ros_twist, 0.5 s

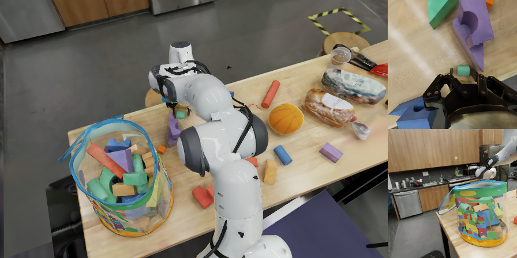R 626 -183 19, -16 12 -98, 64 77 -1, 57. Camera 3 147 1031, 44 -28 -85, -54 -84 0

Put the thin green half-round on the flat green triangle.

twist: {linear: {x: 0.001, y: 0.000, z: 0.002}, angular: {x: -0.01, y: 0.00, z: 0.01}}
gripper: {position: 0.058}
